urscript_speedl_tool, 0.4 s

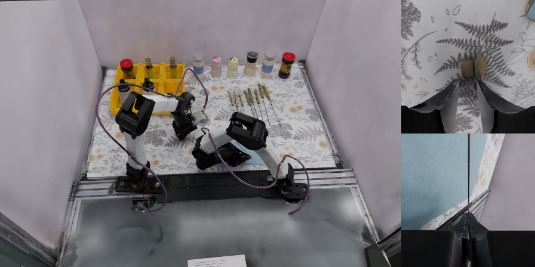R 204 1108 722, 75 43 50, 35 -90 26, 1. L -91 1136 851, 23 97 8, 34 0 -94, 24. Camera 1155, 0 79 61, 100 0 0

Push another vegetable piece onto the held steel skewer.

speedl(in_tool([0.000, 0.000, 0.000, 0.00, 0.00, 0.00]), a=5) # right
rq_move(255) # right
speedl(in_tool([0.000, -0.001, 0.000, 0.00, 0.00, 0.00]), a=5) # left
rq_move(185) # left
